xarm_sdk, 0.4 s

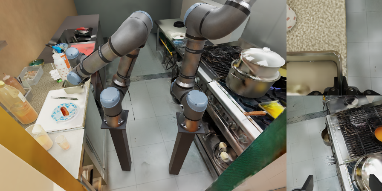R 377 -469 729, 48 0 -88, 2 -100 0, 88. L 247 539 116, 27 18 -94, 26 -96 -11, 8. Camera -593 0 800, 72 7 -69, 7 -100 -2
right.set_servo_cartesian([376.7, -469.2, 728.8, 179.7, -28.4, 1.0])
right.set_gripper_position(849)
left.set_servo_cartesian([247.3, 539.2, 116.3, -173.3, -18.1, 13.0])
left.set_gripper_position(82)

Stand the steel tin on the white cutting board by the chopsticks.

left.set_servo_cartesian([247.3, 539.1, 109.7, -173.2, -18.1, 13.1])
left.set_gripper_position(4)
